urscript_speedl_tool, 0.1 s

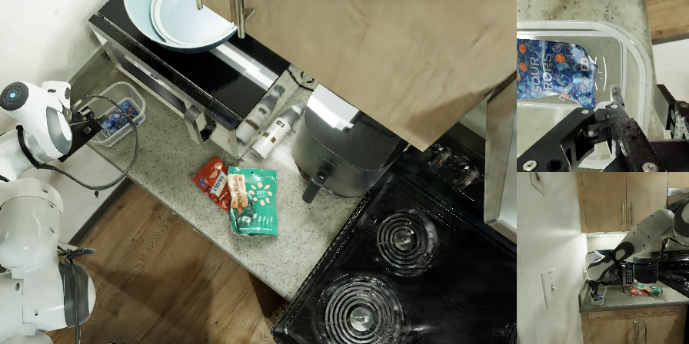R -482 1301 448, 11 99 9, -75 14 -64, 33. Camera 1373, 0 97 25, 100 0 0

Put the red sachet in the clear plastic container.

speedl(in_tool([-0.004, 0.003, -0.088, 0.00, 0.00, 0.00]), a=5)
rq_move(161)
